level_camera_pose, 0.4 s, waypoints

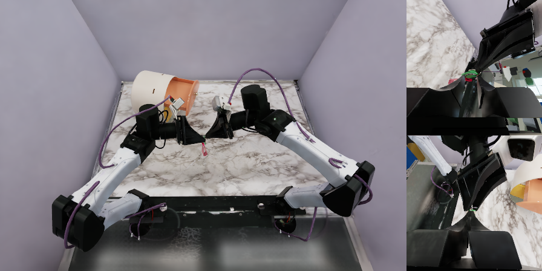R 19 555 319, -95 28 -12, -12 3 99, 2. L -12 578 320, 97 16 21, 25 -80 -55, 30. Camera 852, 0 87 49, 100 0 0
R505639330405528488488503599002 L497644330597516521525420445030

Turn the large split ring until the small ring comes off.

R504638330405528487488503599000 L497643330598504522516419443015
